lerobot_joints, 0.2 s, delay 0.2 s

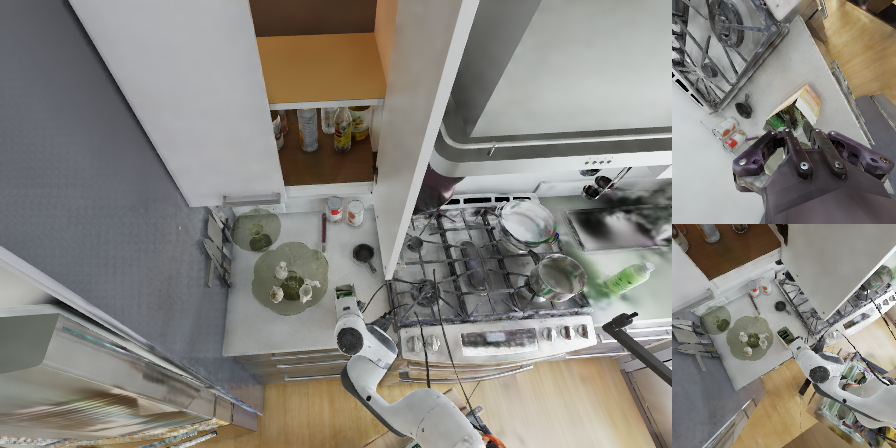R joints 2 -22 0 -146 -32 146 -3, 511 -27 174, 41 -29 -86, -36 82 -45, 25. Camera 170 222 1407, 48 -26 -84, -48 -88 0
{"j1.pos": 1.7, "j2.pos": -21.9, "j3.pos": -0.1, "j4.pos": -146.3, "j5.pos": -32.0, "j6.pos": 146.5, "j7.pos": -2.5, "grip.pos": 30}

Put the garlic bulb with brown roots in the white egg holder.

{"j1.pos": 3.1, "j2.pos": -24.8, "j3.pos": 0.5, "j4.pos": -144.4, "j5.pos": -29.2, "j6.pos": 142.6, "j7.pos": -3.3, "grip.pos": 31}
